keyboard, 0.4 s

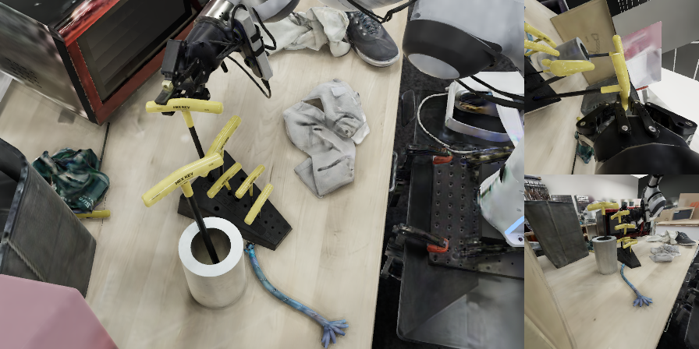R -159 797 602, -41 -3 -91, -29 -94 17, 20. Camera 1026, 0 86 51, 100 1 0

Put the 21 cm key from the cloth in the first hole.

> d17 r3 s12 i4 j5 x20
